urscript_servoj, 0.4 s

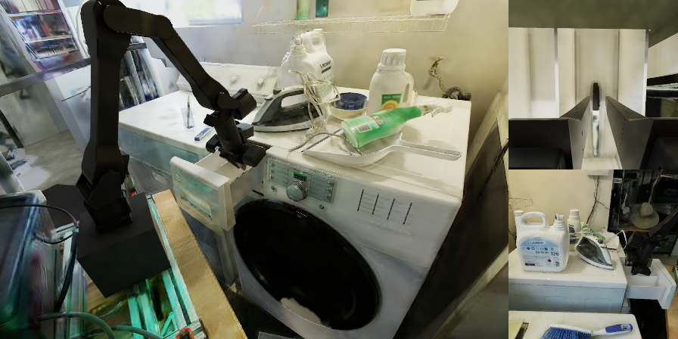R joints 16 112 54 -16 -2 -8, 348 107 -53, 25 11 -96, 41 -91 0, 18. Camera 97 -487 358, 37 75 -55, 87 -49 -7
servoj([0.2813, 1.9629, 0.9442, -0.2800, -0.0385, -0.1366])
rq_move(201)

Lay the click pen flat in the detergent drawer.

servoj([0.2834, 1.8736, 0.9393, -0.3328, -0.0379, -0.1349])
rq_move(121)
